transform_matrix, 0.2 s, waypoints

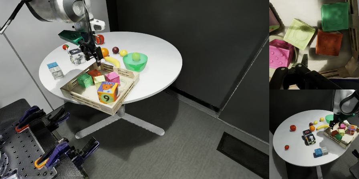R 529 150 111, -2 -2 -100, -2 100 -2, 88. Camera 206 -426 480, 55 50 -67, 66 -75 -2
matrix: -1.000 -0.016 -0.018 0.529 -0.016 1.000 -0.015 0.150 0.018 -0.015 -1.000 0.111; gripper: 0.088

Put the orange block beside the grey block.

matrix: -0.999 0.046 -0.005 0.535 0.046 0.999 -0.002 0.148 0.005 -0.002 -1.000 0.103
